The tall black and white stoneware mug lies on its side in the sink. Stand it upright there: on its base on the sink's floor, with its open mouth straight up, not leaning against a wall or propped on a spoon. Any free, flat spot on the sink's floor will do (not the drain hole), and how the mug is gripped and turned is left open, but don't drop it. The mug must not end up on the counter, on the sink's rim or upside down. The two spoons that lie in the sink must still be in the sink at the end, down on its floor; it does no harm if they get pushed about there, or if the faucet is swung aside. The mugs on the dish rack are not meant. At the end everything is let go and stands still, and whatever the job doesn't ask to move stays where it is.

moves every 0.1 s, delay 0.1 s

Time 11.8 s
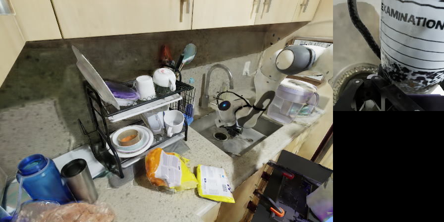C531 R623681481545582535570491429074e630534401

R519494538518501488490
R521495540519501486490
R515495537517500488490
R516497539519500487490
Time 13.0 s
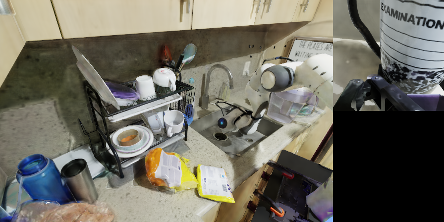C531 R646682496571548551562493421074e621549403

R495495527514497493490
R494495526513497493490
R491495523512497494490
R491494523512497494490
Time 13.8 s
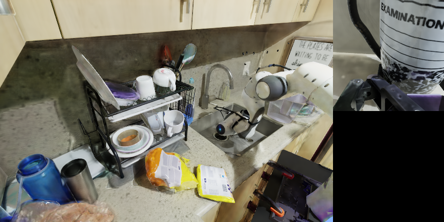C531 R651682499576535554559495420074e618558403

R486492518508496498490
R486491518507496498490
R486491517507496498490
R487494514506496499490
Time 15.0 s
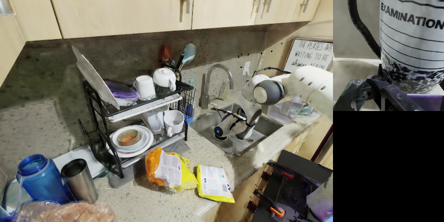C531 R648681504575529559562500422074e616562403

hold
R500502499
R500505499
R500508499
R500511499
R500513499
R500514500
R500514500
R500514501
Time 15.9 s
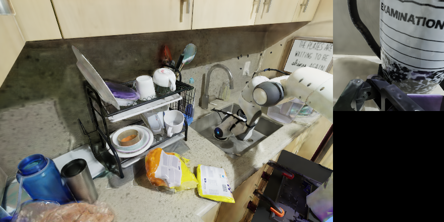C531 R648683504575529559562499422074e616564403

R499514501
R499514501
R499517500
R499520499
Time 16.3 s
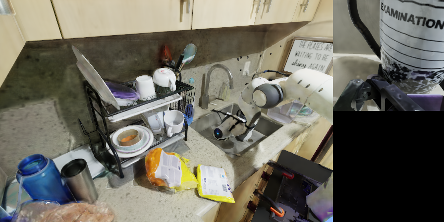C531 R648684504575528560562500422074e616566403

R499523497
R499525496
R499528495498500502490
R498531495497500503490
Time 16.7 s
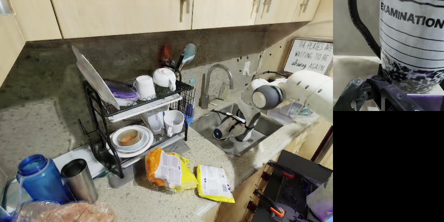C531 R648684505576526560562500421074e616567402

R498531494497500503490
R500500500500500500490
R500500500
hold
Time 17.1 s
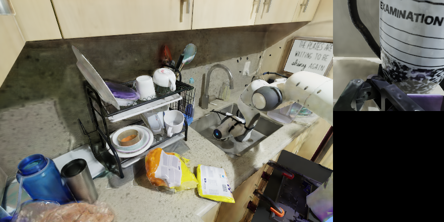C531 R648684506576525560562501421073e616568402

hold
R500500499500500500515
R500500499500500500515
R500500499500500500515
R499502499499500500509
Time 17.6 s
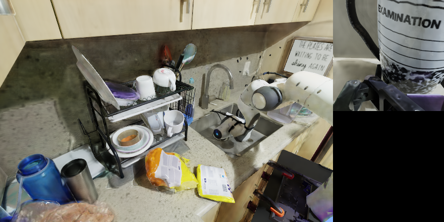C531 R648683506576524560562501421087e616568402

R499503498
R499503498
R499503498
R499503498
R499503498
R499503498
R499503498
R492500493
R486497487
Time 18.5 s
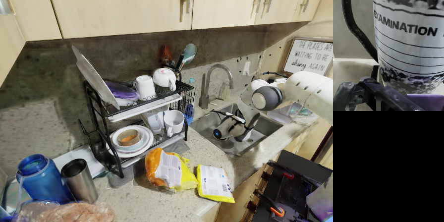C531 R648683506576525560562501421088e616568402

R474485478
R466473470
R466462468
R471457468
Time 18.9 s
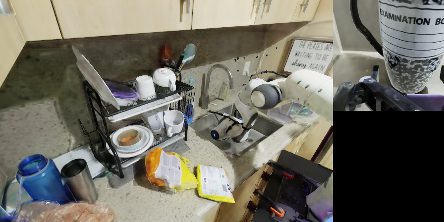C531 R640682502575525561563499423088e613565401

R486466474501503501500
R498477480501503502500
R507487485501504502500
R509493488501504501500
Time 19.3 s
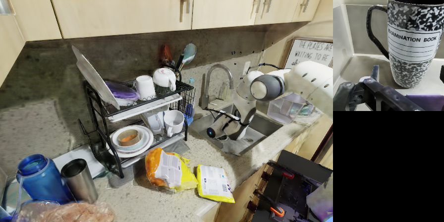C531 R633673498574525562564499423088e609556400

R508496490501503501500
R507497492502503501500
R506496494502503501500
R504496497
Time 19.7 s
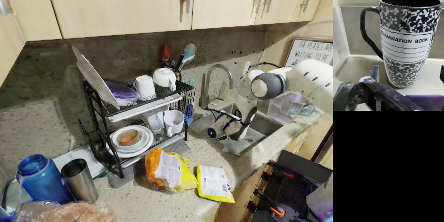C531 R634673496575525561563500422088e609554399

R501497499
hold
hold
hold
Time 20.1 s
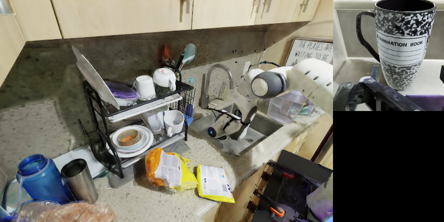C531 R635672495576525560562501421088e609553399

hold
hold
hold
hold
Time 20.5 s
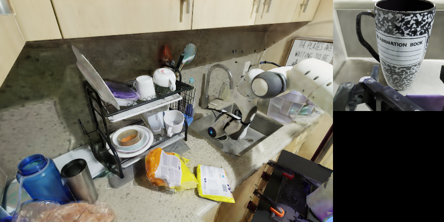C531 R635672495576525560562501421088e609553399

hold
hold
hold
hold
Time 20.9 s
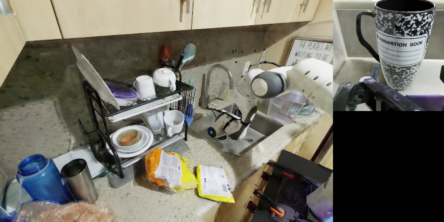C531 R635672495576525560562501421088e609553399

hold
hold
hold
hold
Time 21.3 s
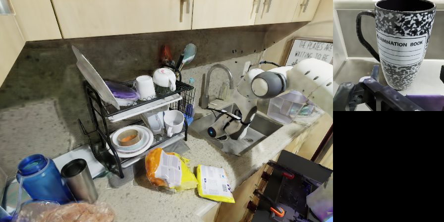C531 R635672495576525560562501421088e609553399

done
